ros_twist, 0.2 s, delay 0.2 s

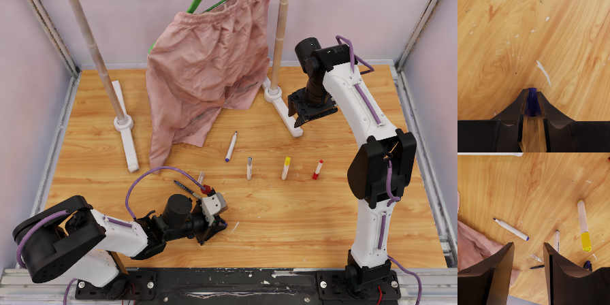R 396 -167 180, 18 -2 -98, -92 -35 -17, 34. L 159 37 23, 35 -80 -48, -89 -44 8, 11. Camera -171 -9 979, 50 3 -86, 0 -100 -3

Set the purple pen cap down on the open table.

right_twist: {linear: {x: 0.000, y: 0.000, z: 0.000}, angular: {x: 0.00, y: 0.00, z: 0.00}}
right_gripper: {position: 0.034}
left_twist: {linear: {x: -0.003, y: 0.000, z: -0.002}, angular: {x: 0.00, y: 0.00, z: 0.00}}
left_gripper: {position: 0.000}
